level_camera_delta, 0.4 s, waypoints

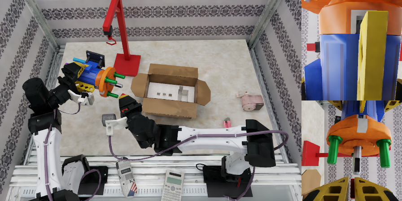R -111 639 368, -49 9 86, 3 -99 12, 5. L -252 626 458, 58 14 80, -6 99 -13, 86. Camera 956, -2 87 49, 100 2 0

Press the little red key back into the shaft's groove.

R492494496501498503495 L500500500500500500460
